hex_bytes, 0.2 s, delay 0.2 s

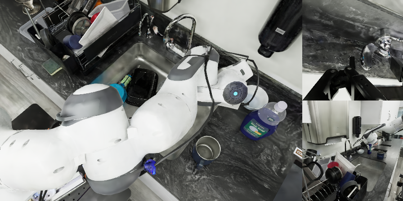R 286 795 544, 15 70 70, -97 -2 23, 61. Camera 899, 0 89 45, 100 0 0

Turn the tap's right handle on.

8027FE7F880D7F8800A17
